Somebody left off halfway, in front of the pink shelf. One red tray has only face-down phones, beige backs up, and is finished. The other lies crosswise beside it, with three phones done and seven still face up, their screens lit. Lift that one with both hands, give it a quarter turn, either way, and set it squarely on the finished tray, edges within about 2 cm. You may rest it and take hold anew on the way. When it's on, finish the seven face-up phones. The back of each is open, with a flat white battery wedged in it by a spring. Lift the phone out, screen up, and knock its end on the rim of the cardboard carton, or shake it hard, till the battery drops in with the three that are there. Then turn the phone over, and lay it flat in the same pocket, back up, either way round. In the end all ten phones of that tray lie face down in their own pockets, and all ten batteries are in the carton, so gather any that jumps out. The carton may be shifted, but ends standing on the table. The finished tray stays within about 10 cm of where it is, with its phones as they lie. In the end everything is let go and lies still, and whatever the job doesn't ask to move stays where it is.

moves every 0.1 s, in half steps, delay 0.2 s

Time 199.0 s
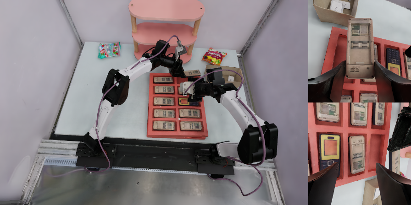C562 R550702375442572538499453588060 L547701405594535496505475403049

R502562460432514494500 L507558510543512512490
R506558460434512494500 L502558502525510511490
R506544458448510495500 L500554496510506507490
R508536456458508496500 L496548494504504508490
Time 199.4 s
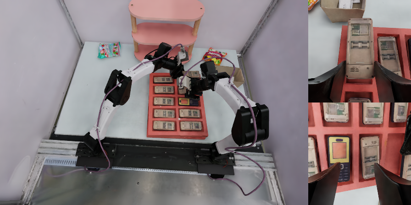C562 R549710376445581521503477597060 L548707407592540500501497400049

R508528456468506498500 L498536492500504506490
R506524462474504497500 L497530490500504504490
R504526466476504499500 L497532488498504504490
R504520468478504499500 L497530488498504504490
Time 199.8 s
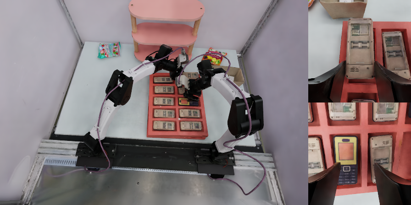C562 R549714374447584512505489599060 L548711408591542500500499400049

R504520470480504499500 L497528488498504504490
R504520470478504499500 L497530488496504504490
R504520470480504499500 L497530488496504504490
R504518470480502499500 L497528486496504504490
